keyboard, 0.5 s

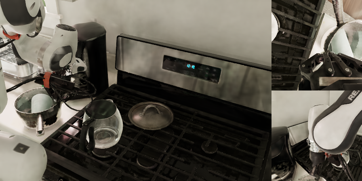R -318 677 914, -23 97 2, -96 -23 18, 6. Camera 778, 0 55 83, 100 0 0

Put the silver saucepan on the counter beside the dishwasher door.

> f14 x6
